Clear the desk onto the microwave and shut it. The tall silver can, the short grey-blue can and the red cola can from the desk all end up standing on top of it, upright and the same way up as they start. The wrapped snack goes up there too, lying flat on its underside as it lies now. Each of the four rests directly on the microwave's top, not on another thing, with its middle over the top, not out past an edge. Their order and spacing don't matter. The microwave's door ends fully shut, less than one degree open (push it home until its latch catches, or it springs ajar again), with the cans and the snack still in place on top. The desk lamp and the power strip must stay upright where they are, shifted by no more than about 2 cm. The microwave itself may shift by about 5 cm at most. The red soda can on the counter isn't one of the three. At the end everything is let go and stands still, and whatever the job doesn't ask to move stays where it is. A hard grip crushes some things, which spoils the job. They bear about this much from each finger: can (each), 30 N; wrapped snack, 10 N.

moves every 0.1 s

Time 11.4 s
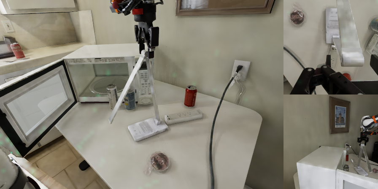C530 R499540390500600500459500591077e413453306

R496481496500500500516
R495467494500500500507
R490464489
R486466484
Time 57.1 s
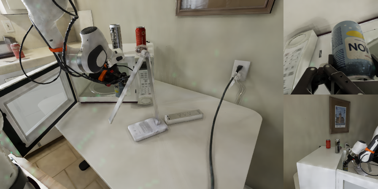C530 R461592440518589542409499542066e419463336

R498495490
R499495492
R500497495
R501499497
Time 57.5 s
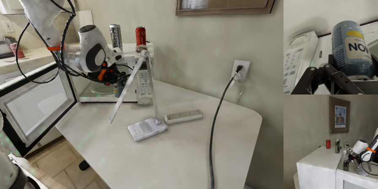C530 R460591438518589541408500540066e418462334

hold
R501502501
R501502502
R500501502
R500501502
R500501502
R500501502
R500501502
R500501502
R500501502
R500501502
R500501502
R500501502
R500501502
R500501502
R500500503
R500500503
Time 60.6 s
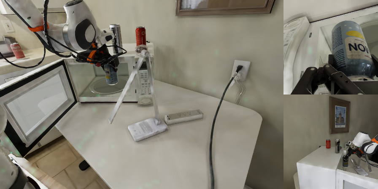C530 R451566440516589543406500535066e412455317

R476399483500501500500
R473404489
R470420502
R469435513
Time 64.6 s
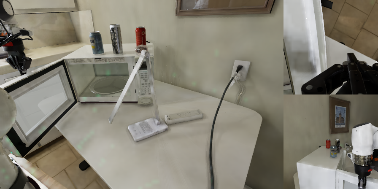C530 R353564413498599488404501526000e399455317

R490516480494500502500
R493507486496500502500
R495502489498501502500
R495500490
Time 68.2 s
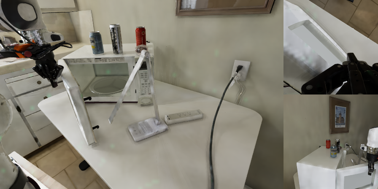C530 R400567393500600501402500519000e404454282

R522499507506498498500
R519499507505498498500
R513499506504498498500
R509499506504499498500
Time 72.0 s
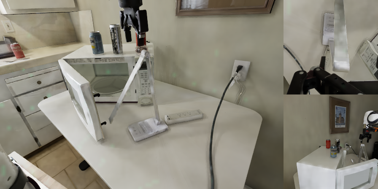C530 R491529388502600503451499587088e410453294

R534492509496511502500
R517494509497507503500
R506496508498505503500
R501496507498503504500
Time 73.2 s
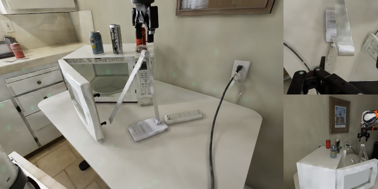C530 R498527390500600500459500591088e415453303

hold
R499499498
R499499498
R499499499
R498499499
R498499499
R498499499
R499499499
hold
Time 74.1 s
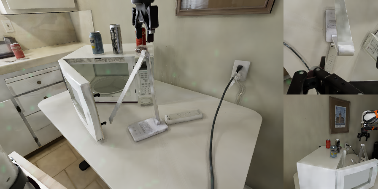C530 R498527390500600500459500591088e414453303

hold
R499501499
R499502499
R499502499
R499502499
R499508499
R499515499
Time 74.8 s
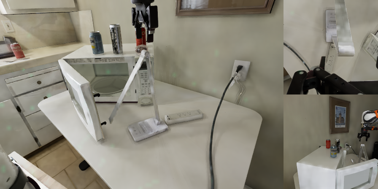C530 R497528390499600500459500591088e414453303

R499526499
R501534501
R503535502
R504534503
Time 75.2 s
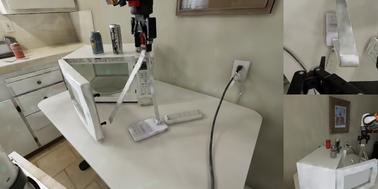C530 R495536389498600499458501591088e414453303

R506527503
R507521504
R507514504501500498460
R508508504501500498460
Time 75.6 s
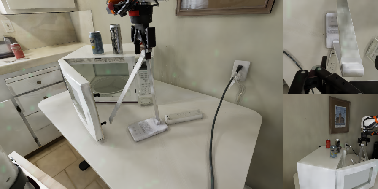C530 R495541389498600498458501591080e415453303

R508505504501500498460
R508504505502500498460
R508504505502500498460
R508504504501500498460
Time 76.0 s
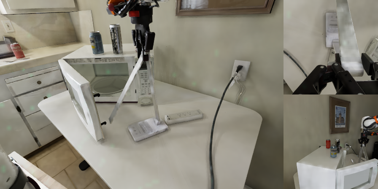C530 R495542389499600499458500591039e415453303

R507504503501500498460
R506503502500500499466
R505503502500500499466
R505503502500500499466
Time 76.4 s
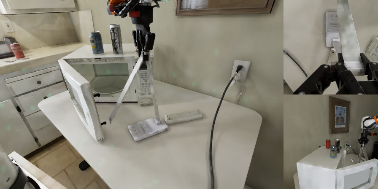C530 R496542389499600499458500591034e415453303

R505503502
R504503502
R503503502
R503503502
R503501502
R503499502
R503498502
R503496502
R503496502
R503496502500498499490
R503496503500497499490
R503496503500495499490
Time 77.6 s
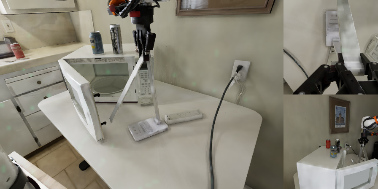C530 R496542389500600500458500591034e415453303

R503496504500494499490
R503496504500493499490
R502496504500494499490
R501497504499494500490
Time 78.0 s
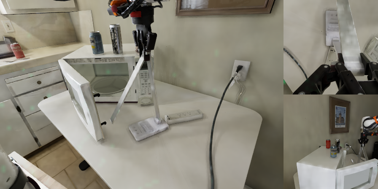C530 R497542390500600500455500589034e415453304

R501498503499496500490
R500500503499496500490
R500501503499497500490
R500502503499497500490
R500503503499497500490
R500503503499497500490
R500503503499497500490
R500503503499497500490
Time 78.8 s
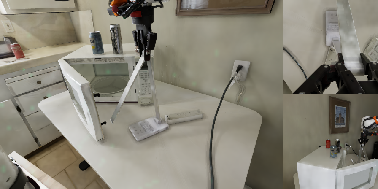C530 R497542390500600500454500589034e415453304

R500503503499497500490
R500503502
R500503502
R500503502
R500503502
R500503502
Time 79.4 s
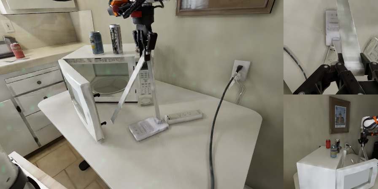C530 R497542390500600500453500588034e415453304

R499502501499499500540
R499501500499500500540
R499501500499500500540
R499499499499500500535
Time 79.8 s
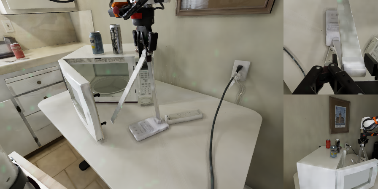C530 R497543390500600500453500588058e415453304

R498491499500500500525
R497483499500500500515
R493470498500499500505
R487459497500498501500
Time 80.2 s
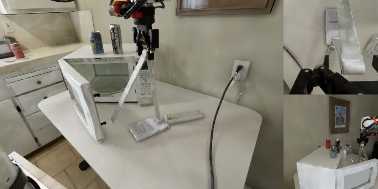C530 R498541391501600501453500588078e415453304

R474458494499495502500
R462461492498493502500
R444476490497489502460
R431489487497486502460
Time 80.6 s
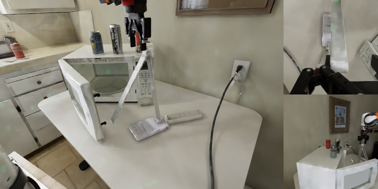C530 R489533392499600501447499585069e412453299

R417503485497482503460
R408512483496480503460
R403514482496478502460
R401514483496477502460
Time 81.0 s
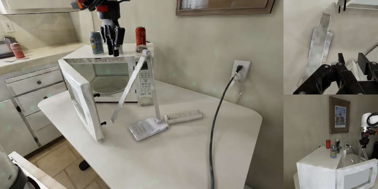C530 R464538392497600497432500573027e407453291

R402511483496477502468
R403510484497477502478
R405511483497478502488
R406512483497478502500
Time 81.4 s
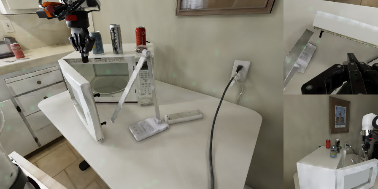C530 R435543392497600493417502555000e403454283

R413518484498478501500
R421523486500478501500
R438534491505479499500
R452542495509480498500
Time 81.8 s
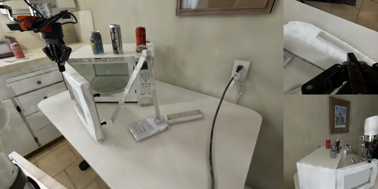C530 R412551391500600493406502535000e403455280

R468546497512482498500
R478546497513483498500
R487534496511487499500
R492523495508491499500
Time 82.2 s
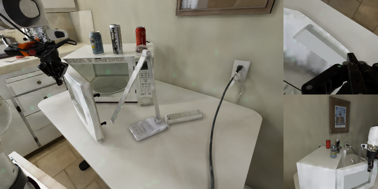C530 R406566393502600504402501520000e403455279

R496509495505494499500
R497500496504496500500
R498495496502498500500
R498494496
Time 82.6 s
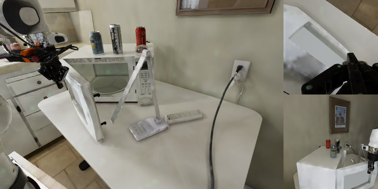C530 R405568393502600507402500517000e403455278

R498494495
R498495495
R498495495
R498497495
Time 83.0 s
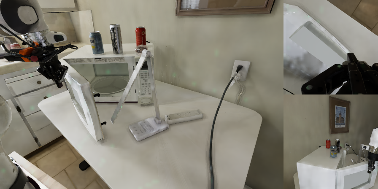C530 R405567392502600508401500517000e403456277

R498498496
R499499497
R499500498
hold
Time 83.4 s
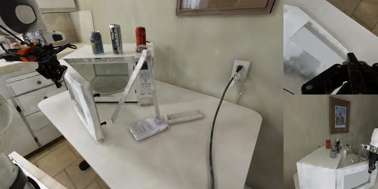C530 R405567392502600508401500517000e403456275

hold
hold
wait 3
R505499506
R510499510
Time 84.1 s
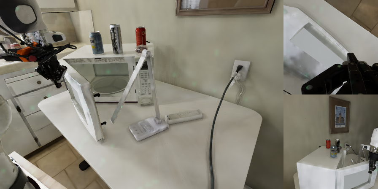C530 R405567391501600508401500517000e403456275

R519499515501500500500
R528500519
R534501520502499499500
R537502520503499498500
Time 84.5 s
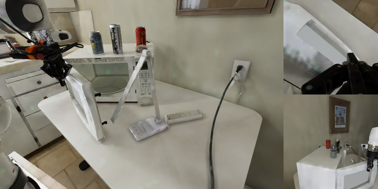C530 R410566394500600508401499516000e404456278

R537503520504499497500
R537503519504499497500
R537503519505498497500
R537502520505498497500
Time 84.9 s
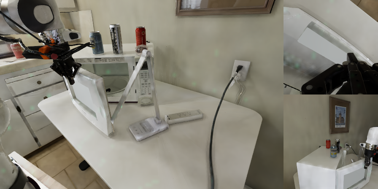C530 R418566397500599512401498515000e405455281

R543502524506498497500
R547502528506498497500
R557502539508497496500
R565503547509497496500
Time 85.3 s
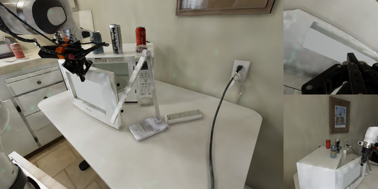C530 R429566404500598518401498512000e407454286

R569504558509497496500
R570505566509497496500
R561506568508497497500
R552507568508497497500
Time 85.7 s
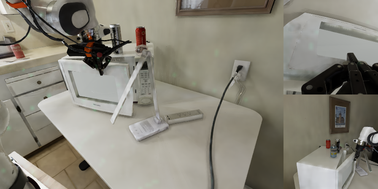C530 R447565419501596527400498509000e411453300

R539507560506497497500
R530506553505498497500
R522505543504499497500
R518503536504499497500
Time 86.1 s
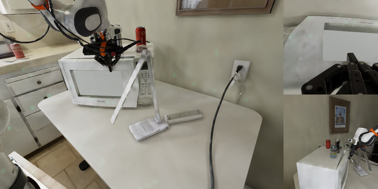C530 R454566431501595530400499506000e413454313

R515502529504500498500
R514501526504500498500
R513499529504500497500
R513499532504500497500
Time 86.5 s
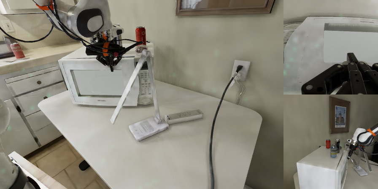C530 R455567434500595531400498506000e414455316

R514499534504500497500
R514499536504500497500
R513499536503501496500
R512499535503501496500
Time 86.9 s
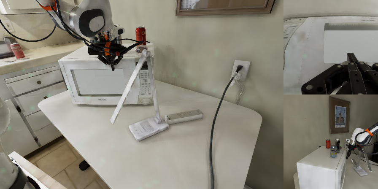C530 R455567437499595531400498505000e414456319

R512499530503501497500
R500500500500500500500
hold
hold
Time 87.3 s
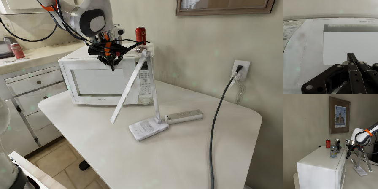C530 R455568437499595530400497505000e414456320

R501499499
R501498500
R501498500
R503495494500501500540
R504492489499502500540
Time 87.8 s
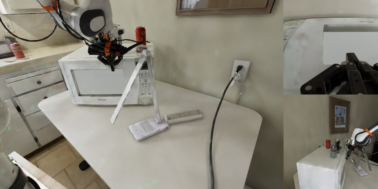C530 R455568437498595530400497505008e414456319

R509483473497505501540
R515476457495508502540
R521465437492513504540
R525456424491517504540
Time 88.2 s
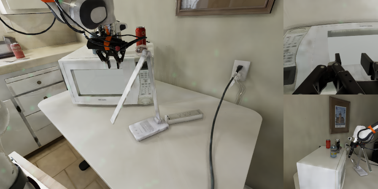C530 R459561428498597526401495512048e414454311

R527445424490523504540
R527439429490528503536
R530437441490532502526
R534438453490535501516
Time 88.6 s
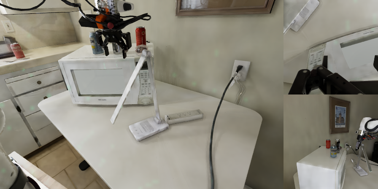C530 R467542408499598519408492537085e411453294

R541446462490535500507
R547454467489534499500
R554466469489533499500
R559475471488533500500
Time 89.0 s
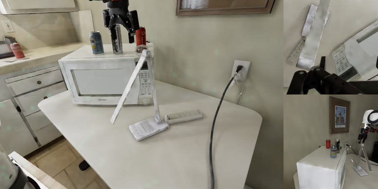C530 R479527397502599512424494565088e409453291

R561489476489533501500
R562500482489533502500
R552507488490527502500
R541510493491520502500
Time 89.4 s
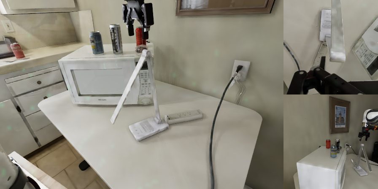C530 R493525391501600505445496584088e412453297

R527507498493513501500
R516504500495509500500
R510501500496506500500
R507500499496505500500
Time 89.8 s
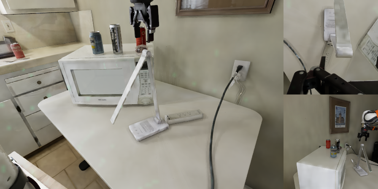C530 R497526391501600503451498587088e414453301

R506500498497504500500
R506501498497504500500
R506502498497503500500
R506502498497502500500
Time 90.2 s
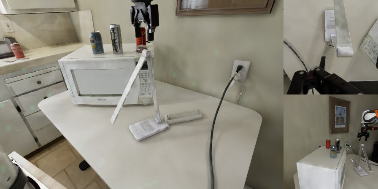C530 R497526391500600501453499588088e415453302

R505501499
R504500499
hold
hold
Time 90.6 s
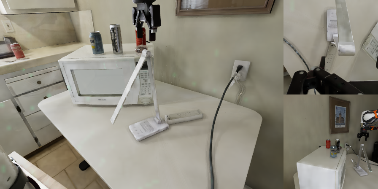C530 R499527391501600499454501589088e415453304

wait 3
R498500499
R498500499
R498500499
R498500499
R498500499
R498500499
R498500499
hold
hold
R498501500
R499502500
R499502500
hold
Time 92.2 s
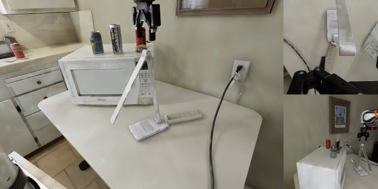C530 R499527391501600499454501589088e415453304

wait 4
R500506502
R499513502
R499525502
R500534503
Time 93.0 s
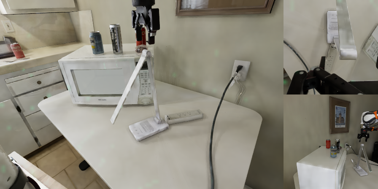C530 R498530390500600499454501589088e415453304

R501536503
R502533503
R504526503
R505520504
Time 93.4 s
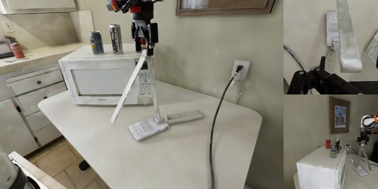C530 R497539390500600499453501588088e415453304

R506513504502500499460
R507508504502500499460
R507504504501500499460
R507503503501500499460
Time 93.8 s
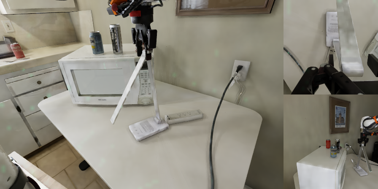C530 R496541390500600499453501588059e415453304

R507502503501500499460
R507502503501500499460
R506502503501500499460
R505503502500500500466
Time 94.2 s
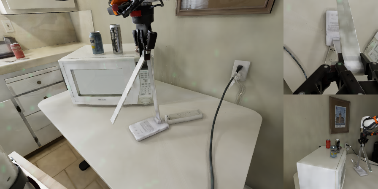C530 R497541390501600500453501588034e415453304

R504503502500500500466
R504503503500501500466
R504503503
R504503503
R503503503
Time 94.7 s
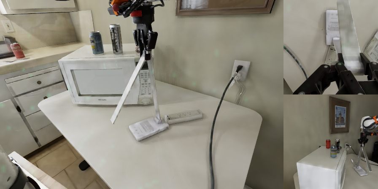C530 R498541390501600500453501588034e415453304

R502503503
R502501503
R502500503
R502498503
R502496503
R502496503
R502495503
R502495503
R502495503
R502495503
R502495503
R502495502
R501495502
R499495500
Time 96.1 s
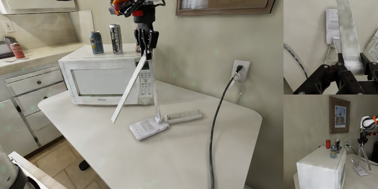C530 R499541391501600500453501588034e416454305

R498496499
R498496499
R497496498
R497496498
